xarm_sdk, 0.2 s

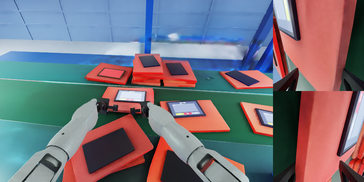R 832 6 54, 71 9 -70, 69 10 72, 63. L 861 278 60, 72 -11 -69, -68 12 -73, 63. Base. Camera 154 57 750, 79 1 -62, 0 -100 -1
right.set_servo_cartesian([832.2, 5.9, 54.2, 134.0, 0.6, 97.7])
right.set_gripper_position(595)
left.set_servo_cartesian([860.6, 277.8, 59.6, -133.5, 0.6, -99.6])
left.set_gripper_position(597)
base.move(0.0, 0.0, 0.0)

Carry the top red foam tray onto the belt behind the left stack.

right.set_servo_cartesian([829.7, 5.3, 50.1, 134.5, 0.0, 97.4])
right.set_gripper_position(605)
left.set_servo_cartesian([858.9, 277.0, 57.5, -133.9, 0.2, -99.5])
left.set_gripper_position(603)
base.move(-0.2, 0.0, 0.0)
